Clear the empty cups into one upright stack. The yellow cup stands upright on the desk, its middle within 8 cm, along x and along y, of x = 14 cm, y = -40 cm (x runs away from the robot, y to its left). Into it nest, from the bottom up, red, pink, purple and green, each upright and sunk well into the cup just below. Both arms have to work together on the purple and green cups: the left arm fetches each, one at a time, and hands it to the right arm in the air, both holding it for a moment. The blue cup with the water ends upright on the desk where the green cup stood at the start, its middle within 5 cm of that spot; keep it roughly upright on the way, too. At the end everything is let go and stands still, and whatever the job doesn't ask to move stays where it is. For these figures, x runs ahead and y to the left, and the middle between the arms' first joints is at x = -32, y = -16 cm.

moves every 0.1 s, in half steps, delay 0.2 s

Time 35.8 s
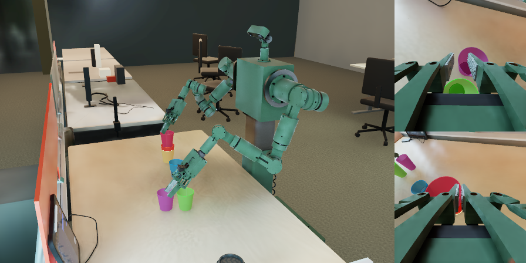C520 R448683739456570444431513571004e510665844 L466703598437576484460487591029e586675615

R499528504 L496518499
R500528500 L498512499498500499476
R500528500 L500504500498500499478
R502526501 L500502500500500500489
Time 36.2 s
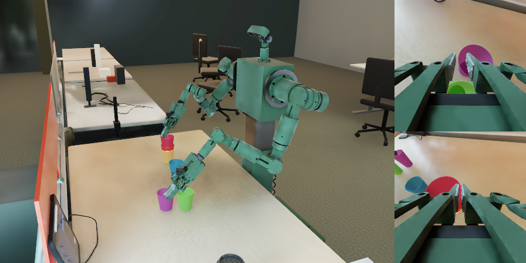C520 R448689739456570444431513571004e512666847 L465706597437576483460487591011e586675615

R502526501
R499516502501500498522e496492511
R499506502501500498522e490490509 L500502500
R497500501502500501519
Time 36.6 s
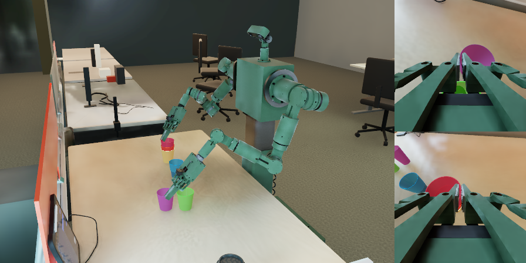C520 R449694739456571444431513571006e514666848 L465706597437576483460487591004e586675615

R500502500 L500502500
R500482500 L499476502
R501462498 L499450504
R500452483 L491438533499510502496
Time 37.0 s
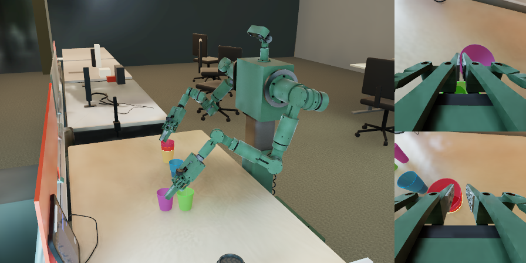C520 R448693739456571445431512571025e512665848 L465705597438576483460487591004e585675615

R500452470497498501500 L488440557500520500496
R504448442 L488442574500524500496
R505446421 L486442582499526502496
R505442415500496500500 L484444586499526502496
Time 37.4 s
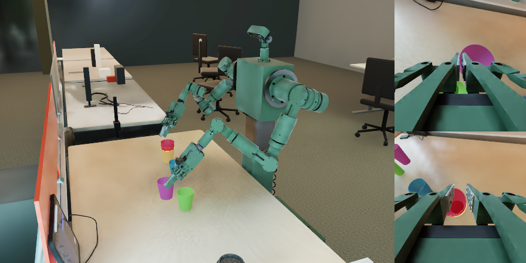C520 R449683733456571444430513571025e505662840 L463693608436576491471487595004e579671616

R504442412 L484442586499526502496
R503444414499498502505 L487444585500524500496
R505442413499498502505 L486442588500524500496
R505442413498498499505 L486442588499526502496
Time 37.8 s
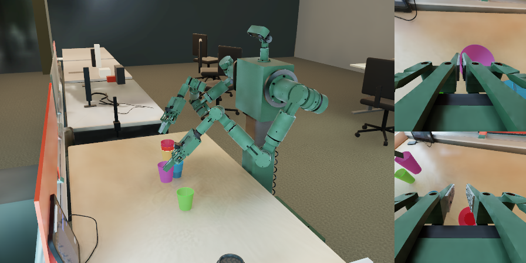C520 R449671714457571444429513569026e495656821 L461681627435576503490487599004e571666618

R505442413 L486442586499526502496
R507444415499496502500 L486442586500526500496
R507444415 L486442588500526500496
R505446419e509464408 L486444582499524502496
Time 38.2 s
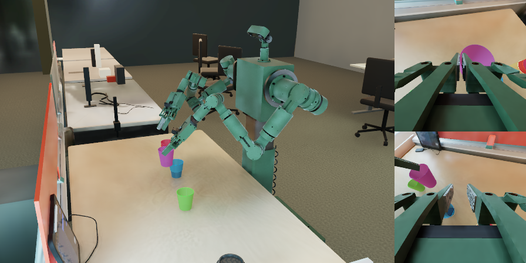C520 R450659696458570442428513568029e491647802 L458669646437576516509487599004e562658622

R505448425e519470409 L488448576499522502496
R508462441500498500500 L491462556500518500496
R505470457 L494470542500514500496
R501486479e512494472 L497484520
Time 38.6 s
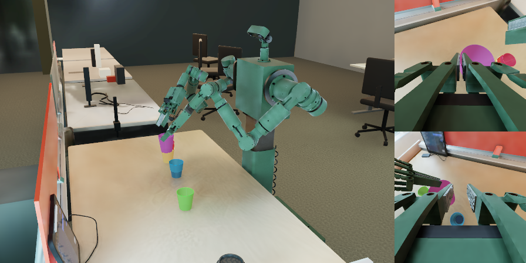C520 R451649680459570442427513568029e492640787 L456659662441576526526487596004e555650625

R499496496e513508488 L498494506
hold
hold
hold
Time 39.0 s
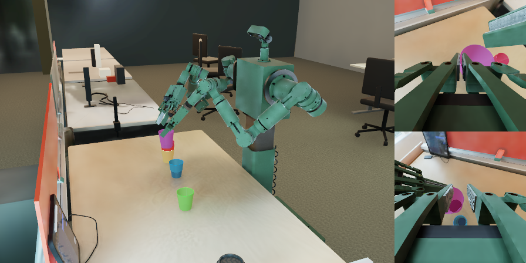C520 R451647678459570442427513567029e493637782 L456657665442576528528487595004e552647626

L499480497
L497462497
L497458497
L499462497
L498470499
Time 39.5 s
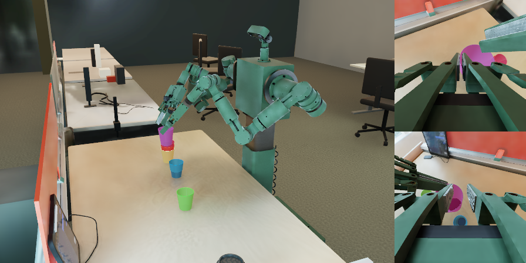C520 R451647678459570442427513567029e493637782 L455651665442576528529487595004e551644627

L497478501
L500488500
L500496500
hold
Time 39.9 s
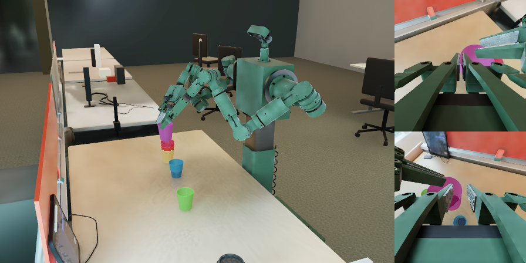C520 R451647678459570442427513567029e493637782 L455647664442576528529487595004e549640627

hold
R501500498498498499470
R501500498498498499470
R499500502500500500481
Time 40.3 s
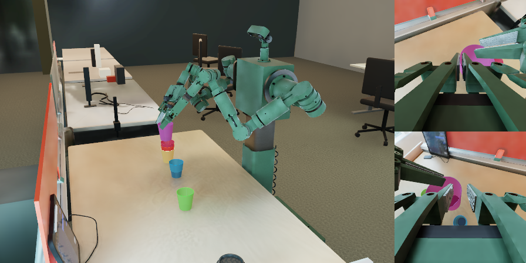C520 R452647677459570441427513567019e493638782 L455647664442576528528487595004e549640627

Re523514478
Re528518476
R503502497
hold
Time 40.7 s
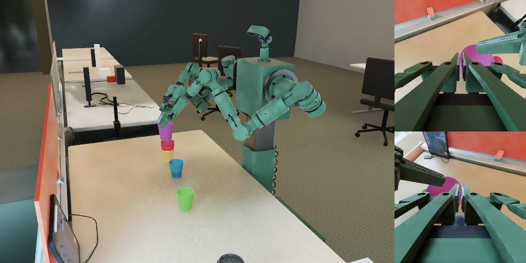C520 R451647678459570442427513567004e495639781 L455647664442576528528487595004e549640627

hold
Re522512480
Re519512481
hold
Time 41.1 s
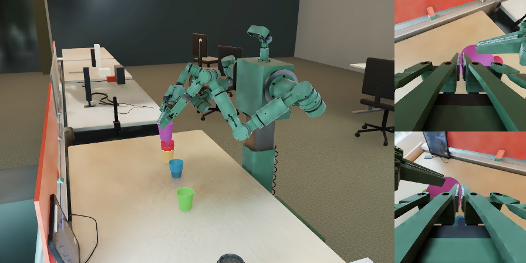C520 R451647678459570441427513567004e496640780 L455647665441576528528487595004e549640627

hold
hold
L500500500502500501521
L500500500502500501521
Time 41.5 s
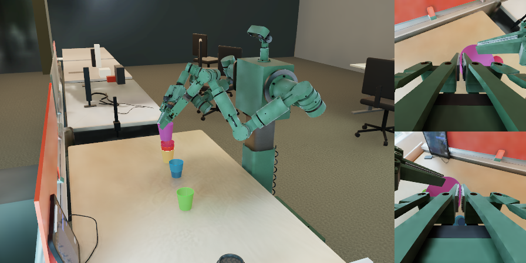C520 R451647678459570441427513567004e497641778 L455647664442576528528487595004e549640627

L500500500500500500518
L500500500500500500505
L508480496
L513464492
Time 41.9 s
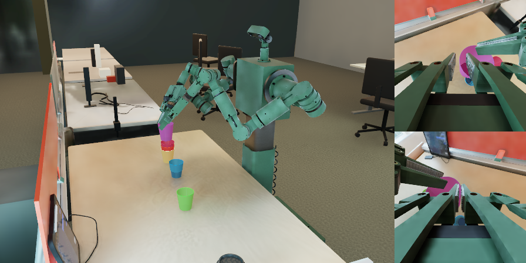C520 R451647677459570441427513567004e498641778 L455647665441576528528487595023e548639627

L521448478499500502540
L530438462499500502540
L534440453500500500540
L536444445500500500533
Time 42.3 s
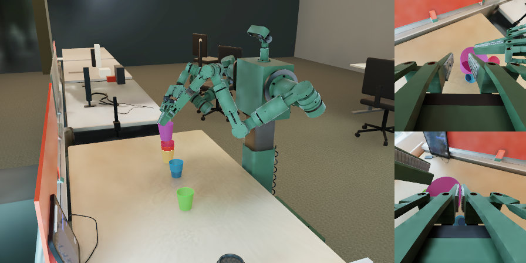C520 R451647677459570441427513567004e498641778 L460636660441576528529487595052e547635625

L525460458499500502521
L517474470499500502512
L508486484
L501496496
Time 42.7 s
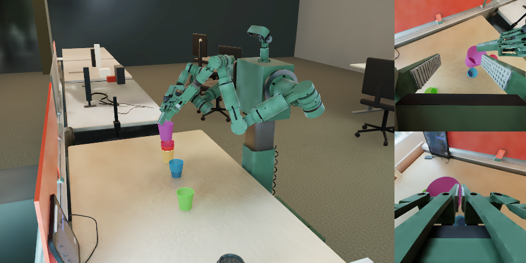C520 R451647677459570441427513567004e498641778 L466628650441576528528487595083e545631621

hold
hold
L498506499502502501500e503506499
L496522501506504502500e509524499
L492546499509508503500e520548497
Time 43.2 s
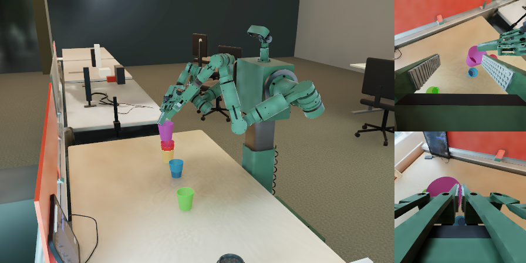C520 R451647677459570441427513567004e498641778 L466628650441576529529487595083e546633621

L491568495513512505500e533570497
L494584487516510508500e547588498
L497598480516508510500e564598499
L503610467517506512500e580604503
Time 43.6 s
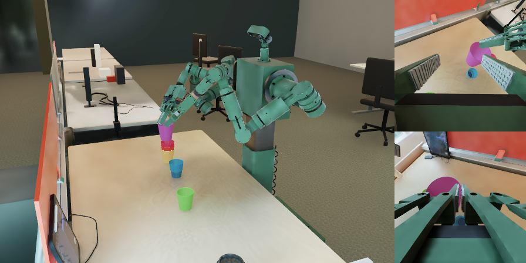C520 R451647677459570441427513567004e498641778 L464640649440569540537479591083e553645620

L513618452514502514500e595604506
L525624437507496515500e609598511
L537628424503490516500e624592514
L553628415497488514500e630578516
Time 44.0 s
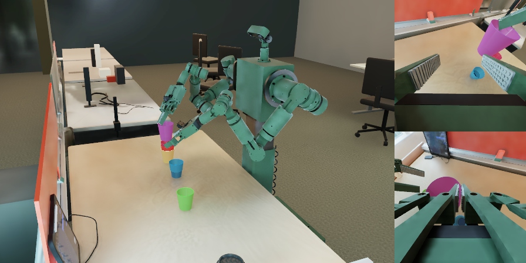C520 R451647677459570441427513567004e498641778 L466664639433557547541476588083e573666621

L566620411492486512500e629562518
L575610408486484510500e629548520
L582598412483486507500e620532521
L578580424482490504500e602520517
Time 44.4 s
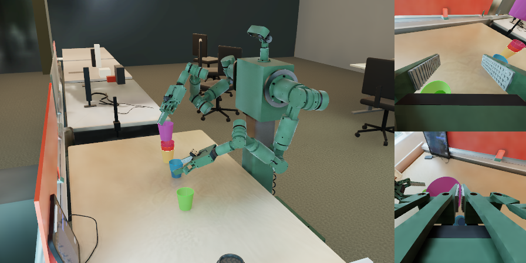C520 R451647677459570441427513567004e498641778 L479689619422552536534486593083e599680625

L569564437482490502500e586510516
L555546454487492502500e566506513
L533526473494496500500e536502506
L512508491e513500500
